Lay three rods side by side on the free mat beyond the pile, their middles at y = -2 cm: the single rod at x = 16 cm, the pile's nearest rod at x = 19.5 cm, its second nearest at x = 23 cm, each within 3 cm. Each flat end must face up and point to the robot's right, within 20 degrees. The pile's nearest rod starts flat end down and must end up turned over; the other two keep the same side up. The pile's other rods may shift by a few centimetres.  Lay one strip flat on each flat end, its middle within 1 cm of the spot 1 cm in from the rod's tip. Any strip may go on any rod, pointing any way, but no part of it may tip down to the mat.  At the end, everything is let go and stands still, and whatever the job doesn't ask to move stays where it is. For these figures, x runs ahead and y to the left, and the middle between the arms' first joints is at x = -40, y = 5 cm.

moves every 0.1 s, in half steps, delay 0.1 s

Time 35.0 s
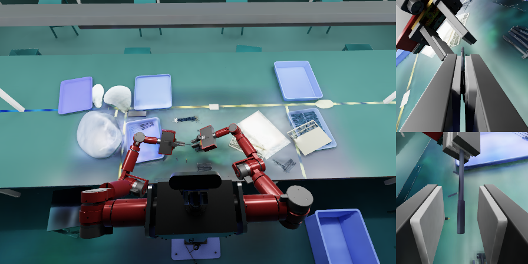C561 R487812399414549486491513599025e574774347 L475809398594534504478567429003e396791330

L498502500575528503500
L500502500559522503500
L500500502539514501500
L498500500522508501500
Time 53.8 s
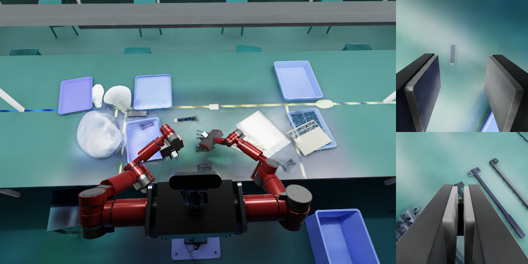C561 R505835424448571547567500574004e591775347 L459829386509598485414501449035e410773345

R528504537 L513538499
R523504532 L503528497
R520506529 L500514498
R520506529e476502499
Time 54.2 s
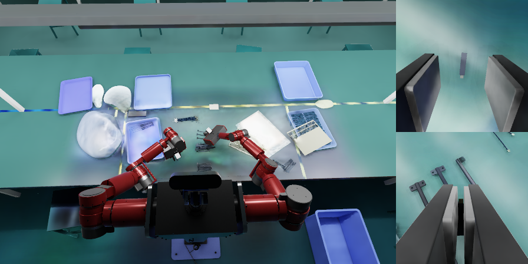C561 R511837432447571546566500575004e590775347 L461836386510598485415501448035e412773344

R517506526500498500500
R510504521
R506500512
hold
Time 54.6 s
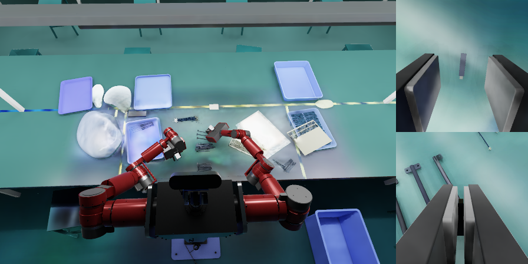C561 R515838437447571546565500576004e586774347 L461836386510598485415501448035e412773344

hold
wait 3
R503504503
R505508505
R503510505
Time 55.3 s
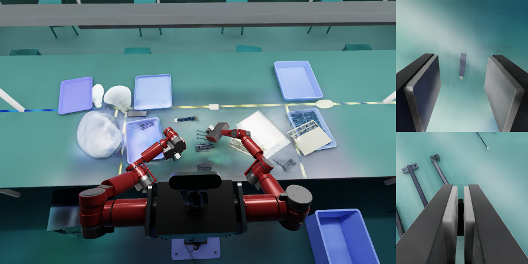C561 R515838438447571546565500576004e585774347 L461836386510598485415501448035e412773344

R502508502
R500506500
R500506500
R498504500
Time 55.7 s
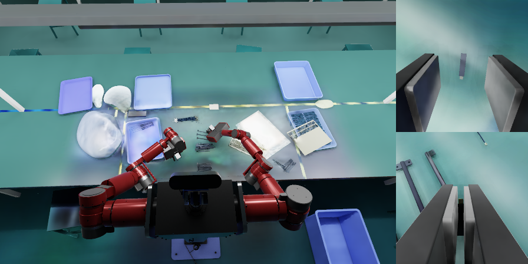C561 R516840438447571546565500576004e584774347 L461836386510598485415501448035e412773344

hold
hold
hold
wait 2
R500500500500500500514
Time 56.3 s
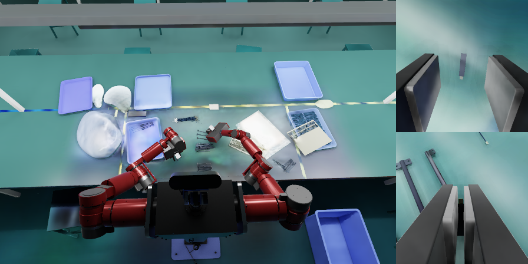C561 R515840438447571546565500576004e583774347 L461836386510598485415501448035e412773344

R500500500500500500511
hold
hold
hold
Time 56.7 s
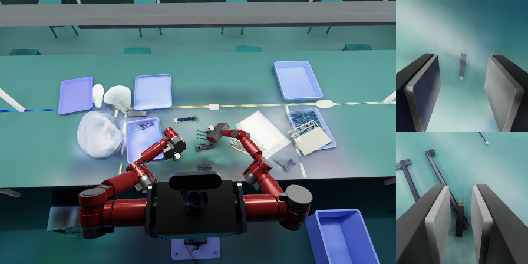C561 R515840438447571546565500576015e584774347 L461836386510598485415501448035e412773344

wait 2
R502488498500500500505
R505474495500500500505
R513474495
R516478493
R511490496
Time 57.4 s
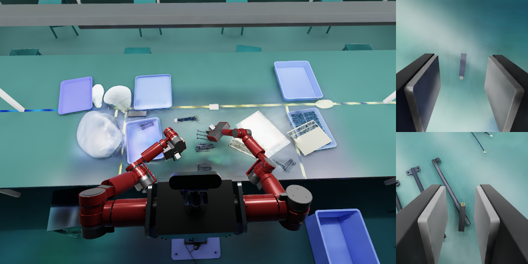C561 R516835437446571546565500576020e588774348 L461836386510598485415501448035e412773344

R506498499
hold
hold
hold
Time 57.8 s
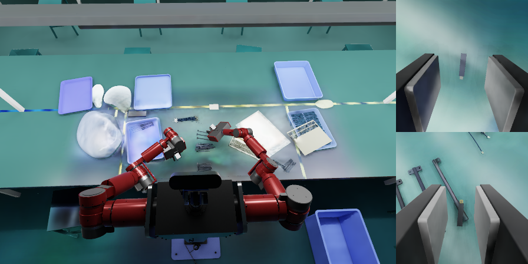C561 R517834437446571546565500576020e591774348 L461836386510598485415501448035e412773344

hold
L503510497500504500495
L506520493500508500495
L506524491500510502495
L507526489500510502495
L504520493500506500495
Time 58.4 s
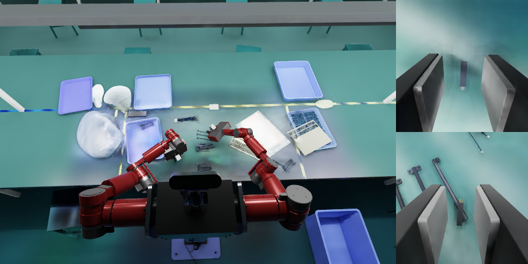C561 R517835437446571546565500576020e591774348 L462840384508599485412500453028e413774344

L501514496500504500495
L498508498500502500495
L498506498500500500495
L498504498500500500495
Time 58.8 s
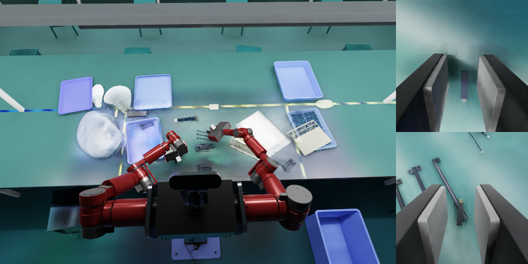C561 R517835437446571546565500576020e591774348 L463843383508598485410500456021e414774343

L498502498500500500495
L498502500500500500495
L500502502500498500495
L500500502500498500495
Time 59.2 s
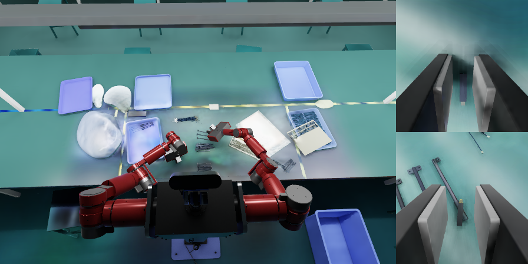C561 R517835437446571546565500576020e591774348 L463843383508598485410500456014e413775343

hold
hold
hold
L500500500500500500495
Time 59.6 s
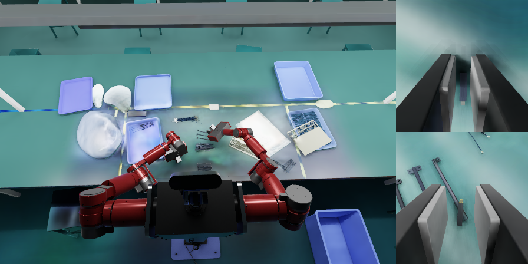C561 R517835437446571546565500576020e591774348 L463843383508598485411500455011e413775343

L500500500500500500495
L500500500500500500495
hold
hold
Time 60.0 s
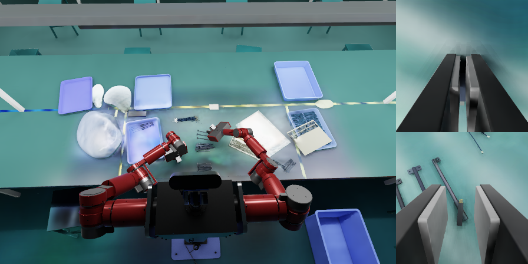C561 R517835437446571546565500576020e591774348 L463843383508598485411500455004e413775343

hold
hold
L500500500500500500509
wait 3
L504490499507498497500
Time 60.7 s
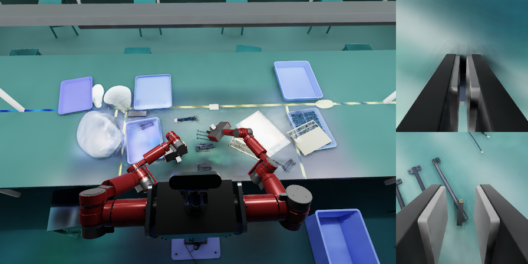C561 R517835437446571546565500576020e591774348 L463843383508598485411500455004e413775343

L509480498512498494500
L524488493514492493500
L539494492516486491500
L541500491508486494500
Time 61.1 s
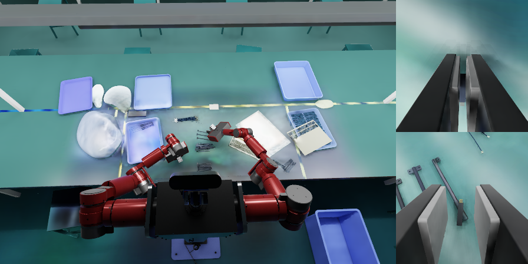C561 R517835437446571546565500576020e591774348 L467840383513599495413508451004e412780340

L535504491500488498500
L536504494498488498500
L536506494498488498500
L521510497500494500500
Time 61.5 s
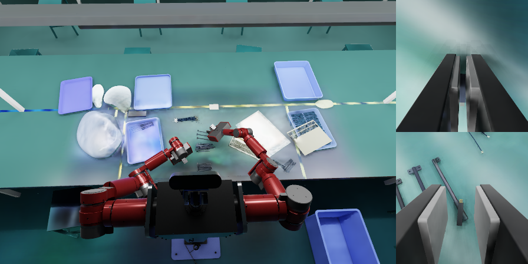C561 R517835437446571546565500576020e591774348 L474841382515599498419511443004e415781337

L511512498
L504506499
hold
hold
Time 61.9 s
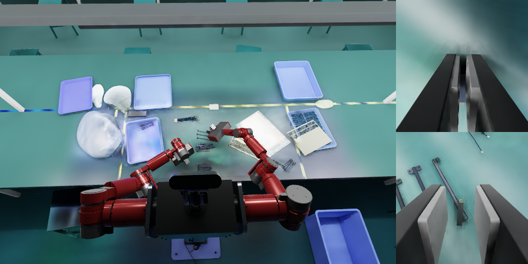C561 R517835437446571546565500576020e591774348 L476843382515599498419511442004e417780337

hold
L500500498500498500514
L500500498500498500513
hold
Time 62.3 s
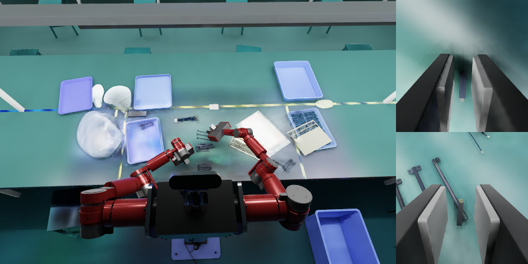C561 R517835437446571546565500576020e591774348 L476843382515599498420511441015e417780337

hold
hold
hold
L500486500500500500517
L500470500500500500517
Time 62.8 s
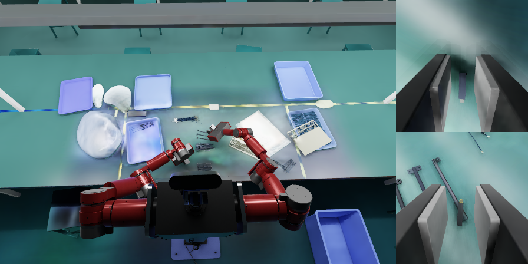C561 R517835437446571546565500576020e591774348 L476842381515599498420511441023e417780337

L475458502498504500505
L450452503496508501500
R492490490 L421452505495510503500
R486480480 L405452505495514503500
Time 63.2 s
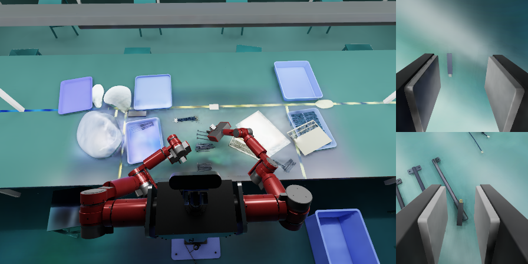C561 R517834436446571546565500576020e591774348 L469833381514599494417509445035e413780339

R467486454495502495514 L396454505495514503500
R447496428492504492514 L394452505495514503500
R433500417492504488500 L396454505495514505500
R428504412489504487500 L396454505495514505500
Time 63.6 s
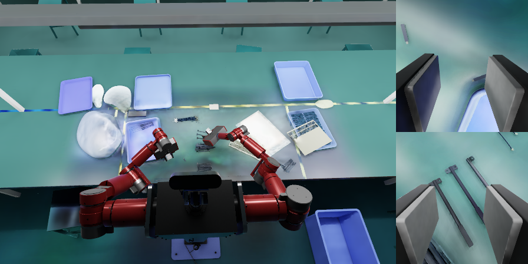C561 R509833424451575544568501573034e592773348 L447823381511599488411504455035e401780342

R422502410489504487500e438504492 L410458506497512503500
R422504410491506488500e428508484 L423464505497510503500
R415502405488504491500 L448476503498506502500
R419504406488504489500 L469486503498502500500
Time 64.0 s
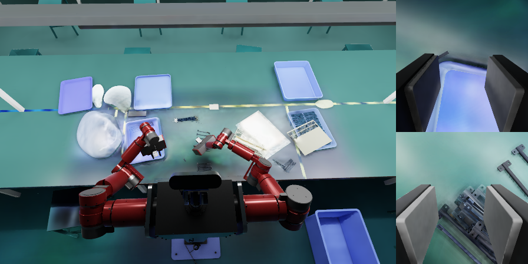C561 R494834406461583539572501570034e580773347 L430815381507599484407500463035e392778345

R422502410491504488500 L485494501
R423502413490504490500 L496498501
R439510433492504492500e426496465
R456518451493502494500e441502464
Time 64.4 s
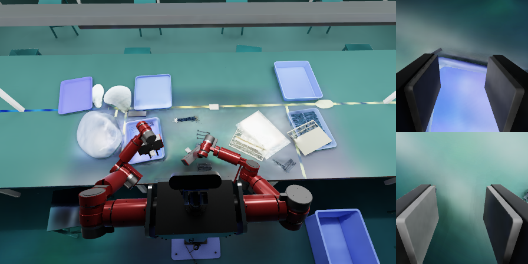C561 R480836388470589534575500566034e564770343 L427814381507598483407500463035e390777345

R474524470
R492524490
R500514498
R498504498
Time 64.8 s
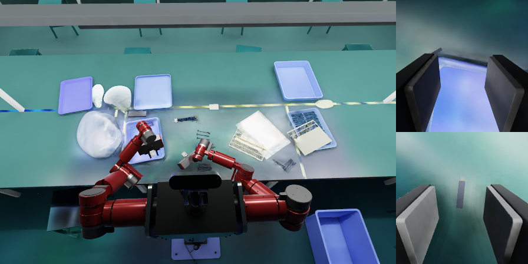C561 R475840384472591532575500566034e557771338 L427814382507598483407500463035e390777345

hold
hold
hold
hold
R494502507500504500475
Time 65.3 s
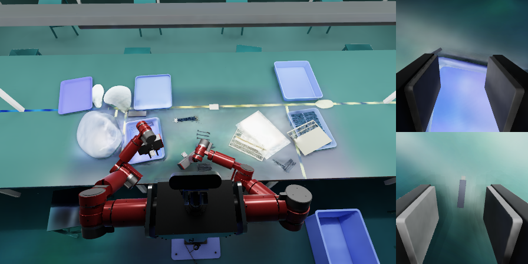C561 R475840383472591532575501566034e557771338 L427814382507598483407500463035e390777345

R488504516500510500475
R481504520500514500489
R479504522500514500500
R485504513500508500500
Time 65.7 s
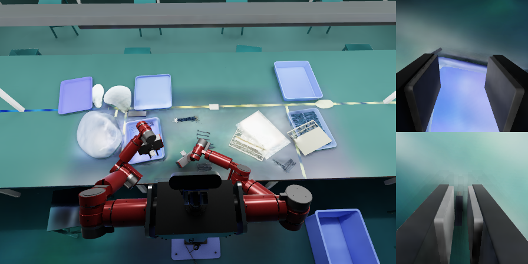C561 R473842387475591534580500559009e551768337 L427814382507598483407500463035e390777345

R493506505
R500504500
R500502498
R502502498
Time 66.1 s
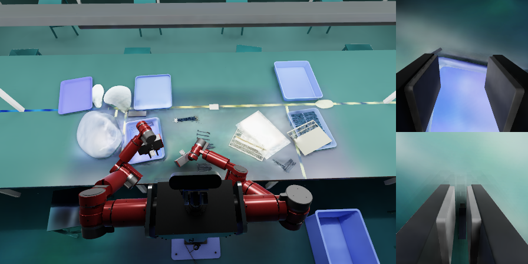C561 R472843388475591534582500558008e547765335 L427814382507598483407500463035e390777345

R502502498
R502502498
R502502498
hold
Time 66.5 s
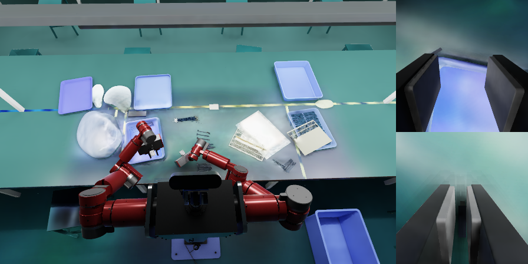C561 R472843388475591534582500558008e548766335 L427814382507598483407500463035e390777345

hold
hold
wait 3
R500500500500502500495
R500500500500502500495
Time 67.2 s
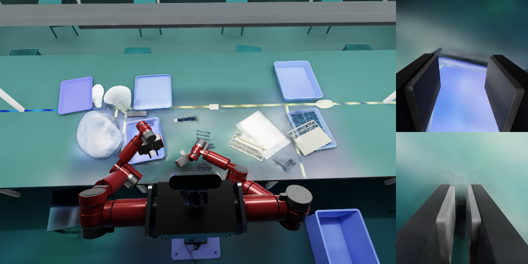C561 R472843388475591534582501557006e548766335 L427814382507598483407500463035e390777345

hold
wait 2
R500500500500500500509
hold
hold
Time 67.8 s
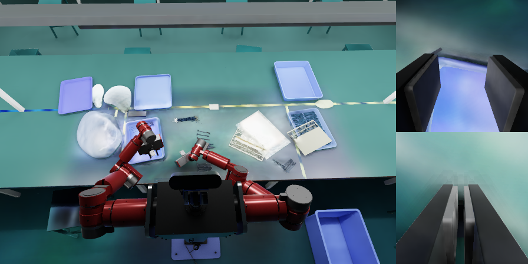C561 R472843388476591534582500557004e548766335 L427814382507598483407500463035e390777345

hold
R502486502507500504500
R505474505514498509500
R526472522519494515500
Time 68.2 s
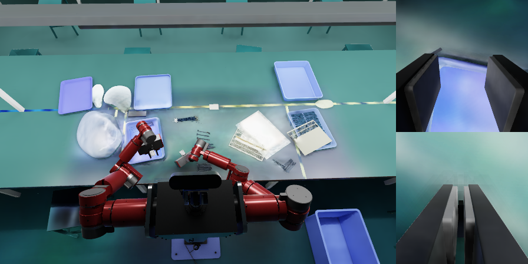C561 R472841388473589538582500558004e552768336 L427814382507598483407500463035e390777345

R543472538523492517500
R556482550519494515500
R559488555514492509500e589510531
R560496559509490506500e575496529 L510510502500492500510
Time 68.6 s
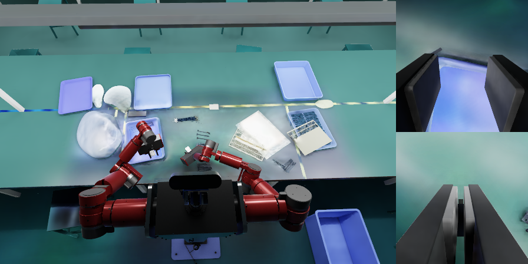C561 R479835395461579548578501563004e570775342 L427814382507598483407500463035e390777345

R567502566504490501500 L520518504500482500510
R565504566500492500500 L540538505500462500500
R563502566500492500500 L558556507500446500500
R563502566500490500500 L559560503498448500500
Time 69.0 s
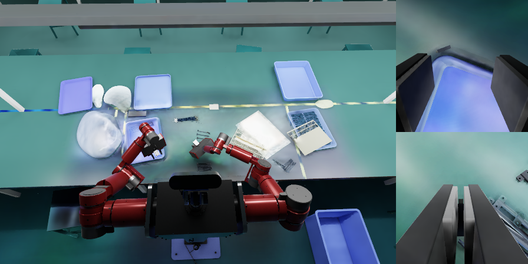C561 R492835408455577546572500569004e583775346 L433820383510599486417501444044e394780343

R563502566500490500500e524504501 L553558502498454500500
R555502558500494500500e513506497 L535554500498470500500
R543506545498496500500 L519552498498486500500
R537506537 L507540497500494500500
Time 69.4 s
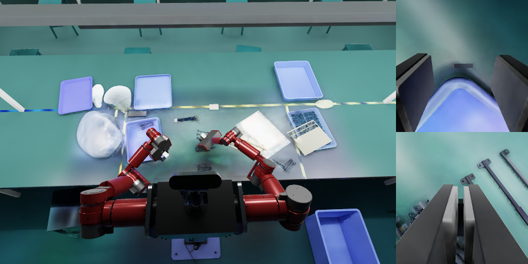C561 R503836420452577543567500575004e588775347 L442832385514598489437500423044e400784338

R529504533500498500500 L501526496
R528506531 L500514498
R526506529 L500504500
R521506523
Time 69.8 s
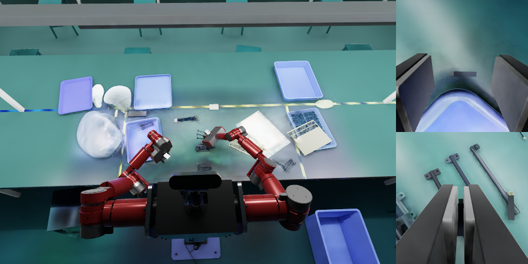C561 R510837427452577542565500576004e588774348 L443836384514598490438501422044e400786337

R518504520
R508502510
hold
hold
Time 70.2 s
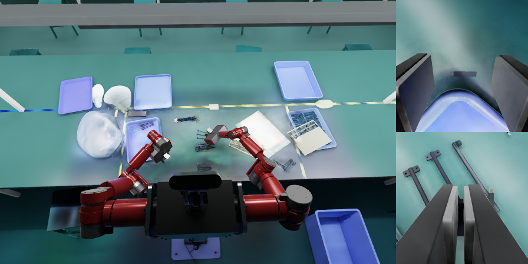C561 R513838430452577542565500576004e587773348 L443836384514598490438501422044e400786337

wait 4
R503506505
R506512510
R503512507
R501508504
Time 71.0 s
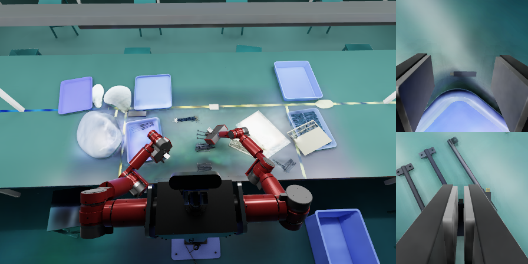C561 R514839432452577542566500576004e586773348 L443836384514598490438500422044e400786337

R500506502
R500506500
hold
hold
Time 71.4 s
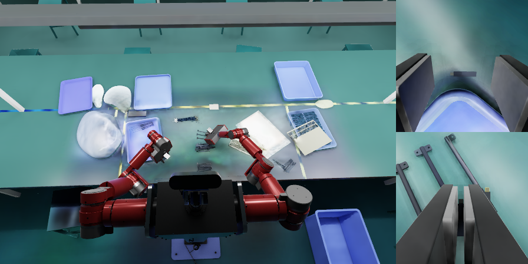C561 R514841432452577542566500575004e585773348 L443836384514598490438500422044e400786337

hold
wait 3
R500500500500498500514
R500500500500498500511
hold
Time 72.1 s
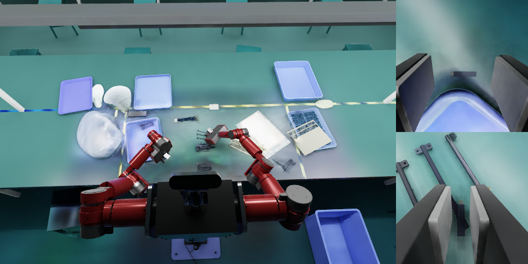C561 R514841432452577542565500576015e585774348 L443836384514598490438500422044e400786337

hold
hold
hold
hold
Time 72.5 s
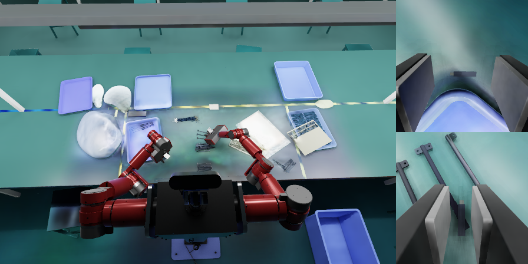C561 R514841432452577542565500576015e585774348 L443836384514598490438500422044e400786337

R502486498500500500505
R505474495500500500505
R512474494
R514478493
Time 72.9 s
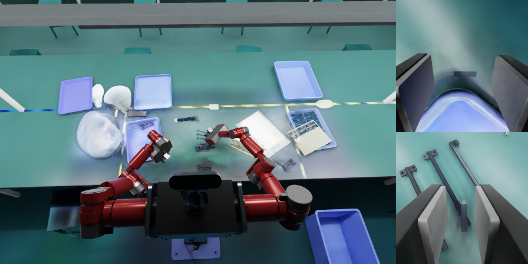C561 R514837431451577541565500576020e588773348 L443836384514598490438500422044e400786337

R509488496
R504498499
hold
hold
